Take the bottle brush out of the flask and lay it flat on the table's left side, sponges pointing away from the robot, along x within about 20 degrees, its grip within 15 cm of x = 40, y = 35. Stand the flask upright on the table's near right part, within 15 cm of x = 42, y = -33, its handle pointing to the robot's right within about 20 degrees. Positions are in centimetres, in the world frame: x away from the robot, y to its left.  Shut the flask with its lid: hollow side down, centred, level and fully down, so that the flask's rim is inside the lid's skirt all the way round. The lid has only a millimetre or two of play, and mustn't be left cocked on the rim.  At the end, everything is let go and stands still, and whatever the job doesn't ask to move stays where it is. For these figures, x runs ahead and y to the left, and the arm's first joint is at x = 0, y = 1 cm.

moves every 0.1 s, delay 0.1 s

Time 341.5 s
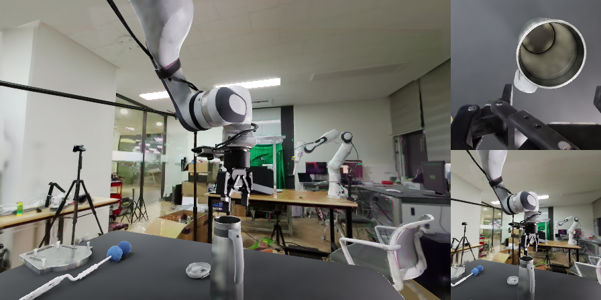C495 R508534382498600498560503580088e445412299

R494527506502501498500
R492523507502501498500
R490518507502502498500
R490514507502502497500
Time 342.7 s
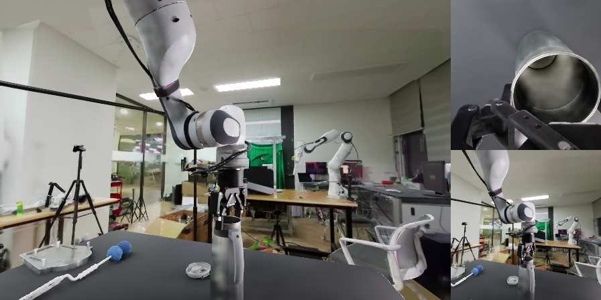C495 R503547386498600499560503580088e447416305

R497503502502502497500
R498502501502501497500
R498502501502501497500
R498502500501501497500
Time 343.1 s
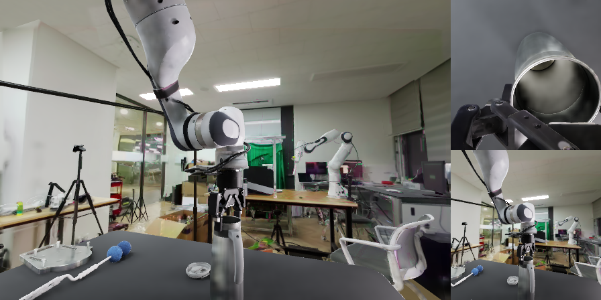C495 R503547386498600499560502580088e447416306

R498501499
hold
R501498497
R502497497
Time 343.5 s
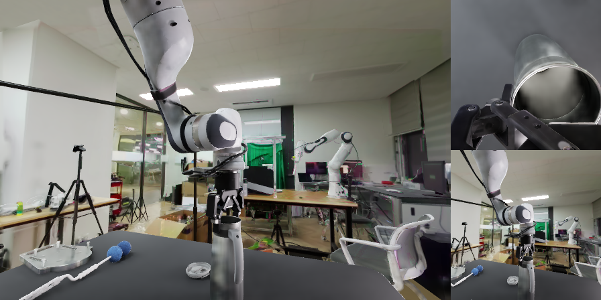C495 R502549387499600500561500579088e447416306

R502497497
R501497498
R500497498
R499498499
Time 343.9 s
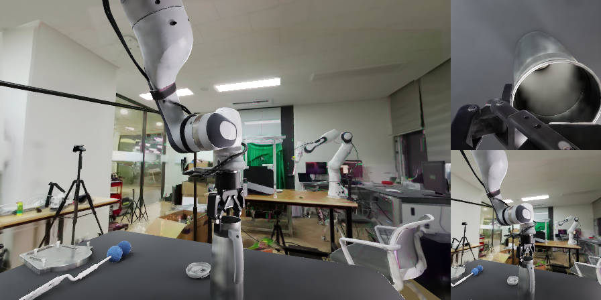C495 R503548386500600500561500579088e446416306

hold
hold
hold
hold
R500501500500500501460
